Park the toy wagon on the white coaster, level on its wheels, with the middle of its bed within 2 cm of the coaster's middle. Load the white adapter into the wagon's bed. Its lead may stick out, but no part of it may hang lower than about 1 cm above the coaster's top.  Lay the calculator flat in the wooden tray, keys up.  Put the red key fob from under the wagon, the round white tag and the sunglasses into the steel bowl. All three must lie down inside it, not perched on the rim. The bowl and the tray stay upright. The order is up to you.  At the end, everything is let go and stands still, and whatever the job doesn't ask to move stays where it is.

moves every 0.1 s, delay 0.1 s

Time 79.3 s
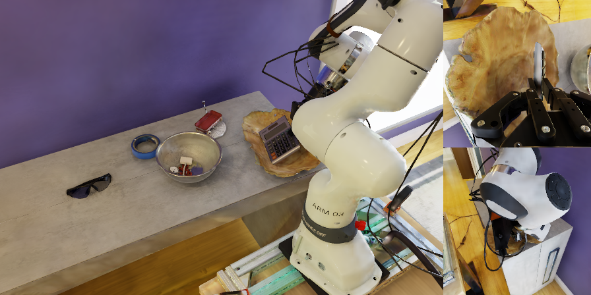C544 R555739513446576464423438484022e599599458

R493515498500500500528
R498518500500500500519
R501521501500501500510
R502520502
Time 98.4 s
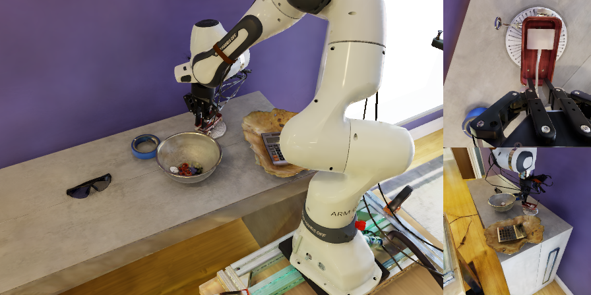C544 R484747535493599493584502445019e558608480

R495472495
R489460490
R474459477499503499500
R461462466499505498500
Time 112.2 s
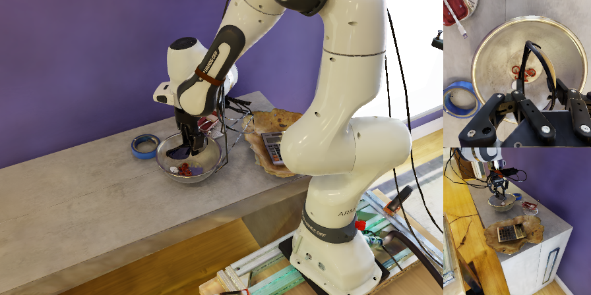C544 R478736495501600499550499413051e544587452

R499498499
hold
hold
hold
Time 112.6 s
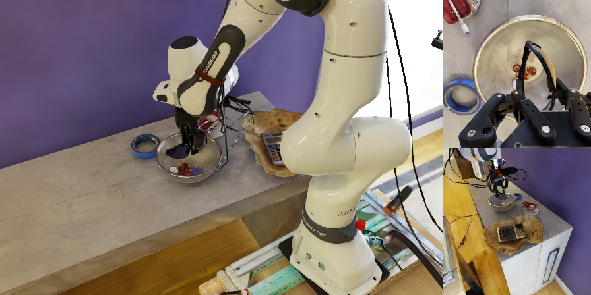C544 R477735495500600500551500414051e544586451

hold
hold
hold
hold
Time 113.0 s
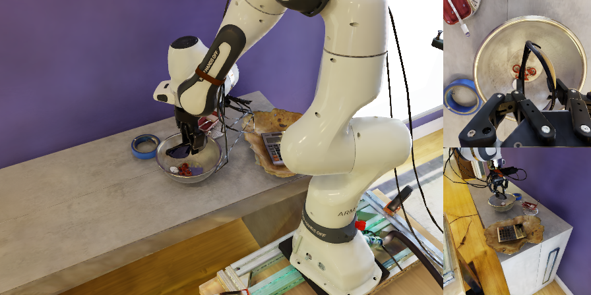C544 R478735495500600500551500414051e544586451

hold
R499508500
R499514500
R499528500
R499540500
R498546500
R496547499
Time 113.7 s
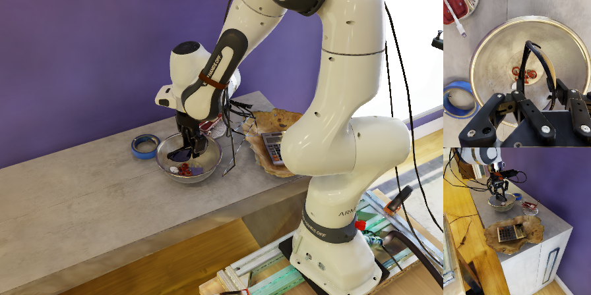C544 R479742495499600500552500415051e543589455

R494541501
R494535504
R494526505
R495520506
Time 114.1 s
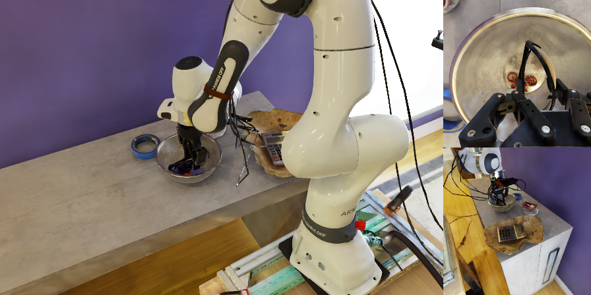C544 R478750493499600499552499414051e540594462

R496514506
R497511505
R497509505
R498508504
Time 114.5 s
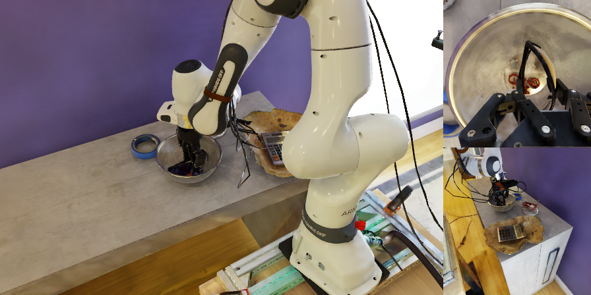C544 R478752494499600498552499414051e539596464

R498508504
R498508504
R498508503
R498506502
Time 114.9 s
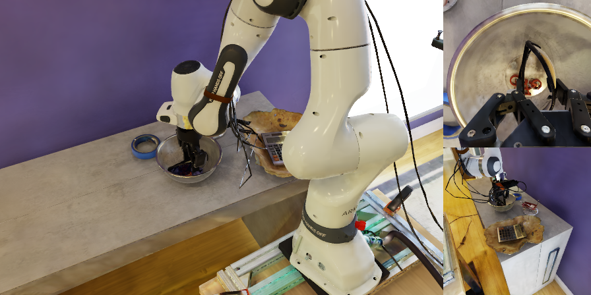C544 R478753495499600499551500414051e538596464

R499504501
hold
hold
R501498499
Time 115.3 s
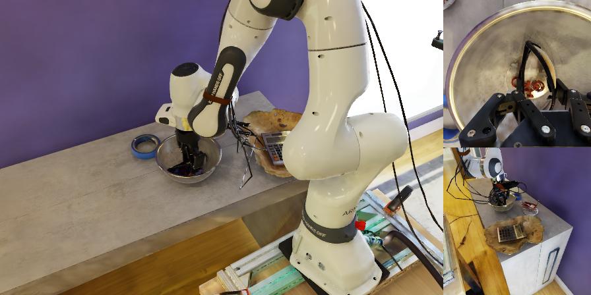C544 R477755495500600499551500414051e537598465

R501498499
R501498499
R501498499
R501498499
R501498499
R501498499
R501498499
R501498499
R502498499
R501498499
R502498499
R502498499
R502499499
R502499499
R502499499
hold
R501499500500500500514
R501499500500500500514
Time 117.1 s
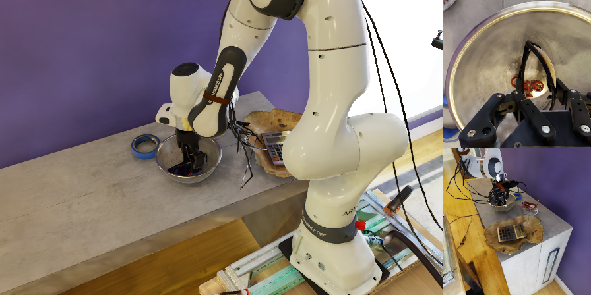C544 R477754495500600500551500414051e537597465

R500499500500500500514
R500499500500500500507
R500494500
R500488500
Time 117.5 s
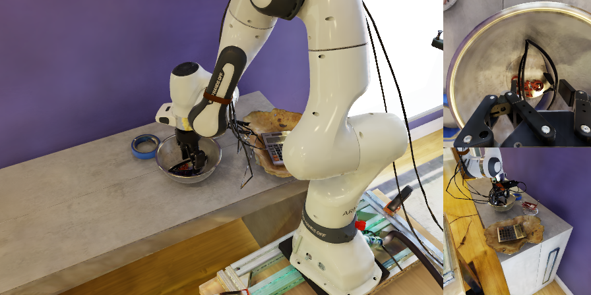C544 R477754495500600500551500414065e538596464

R501473500
R501459501
R505445499
R509435496
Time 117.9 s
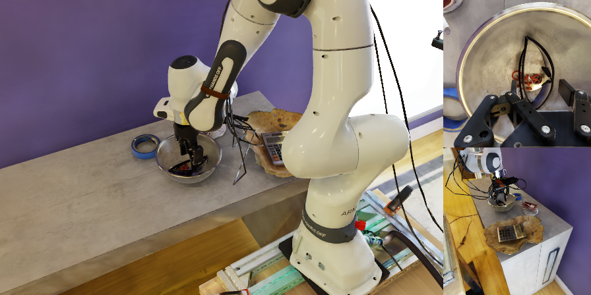C544 R476747495500600499550500413064e540593460

R516431490
R523430485
R525439485502498499500
R526446487503498498500
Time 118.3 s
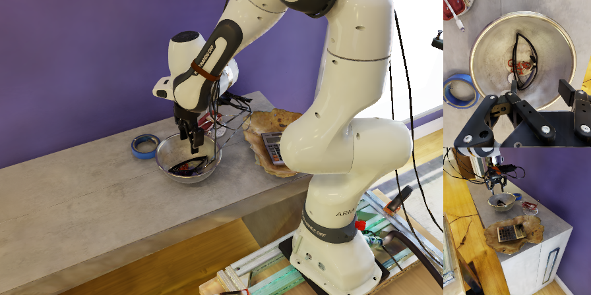C544 R479727490499600496550497413064e546582441

R521460492504498499500
R514470496504498500500
R507481500503498501500
R501489501
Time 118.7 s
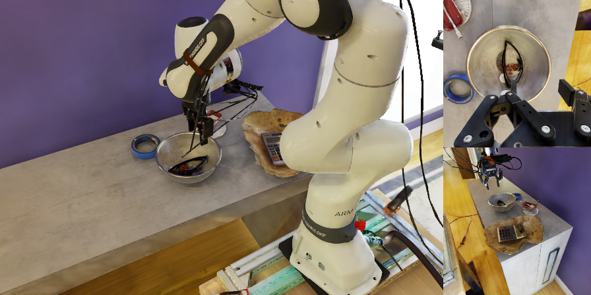C544 R485718488501600499550498413064e545577423

R496493502
R493495502
R491495502
R491495503
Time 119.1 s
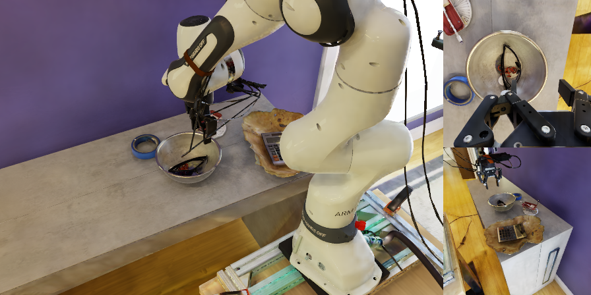C544 R486717487502600500550499414064e545577419

R491495503
R492495503
R494496503
R497498503
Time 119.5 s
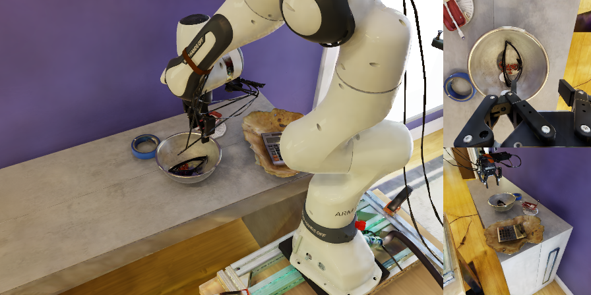C544 R485716487500600500551499414064e545577418

hold
hold
hold
hold
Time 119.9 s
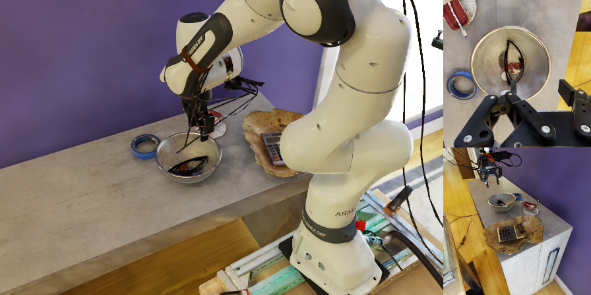C544 R484715488500600500551500414064e545577418

hold
hold
hold
hold
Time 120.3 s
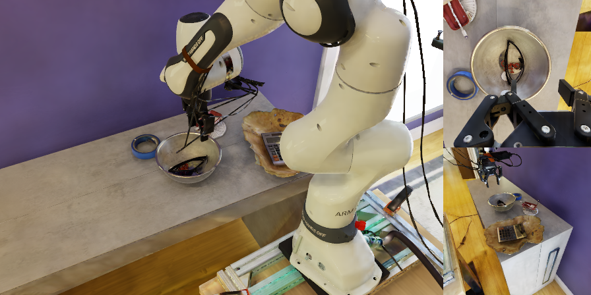C544 R484715488500600500551500414064e545577418

hold
hold
hold
hold
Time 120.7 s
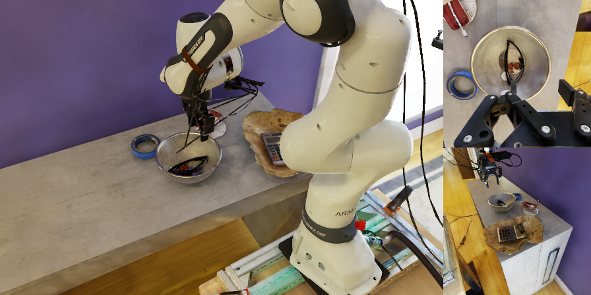C544 R484715488500600500551500414064e545577418

hold
hold
hold
hold
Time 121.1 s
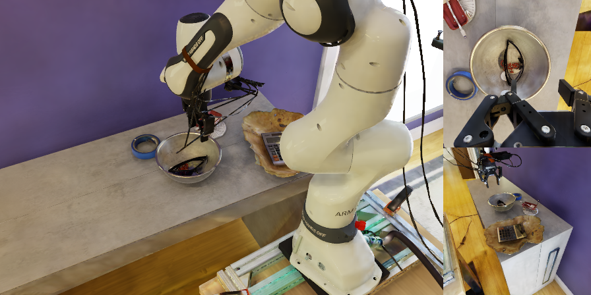C544 R484716488500600499551500414064e545577419

hold
hold
hold
hold
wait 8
done
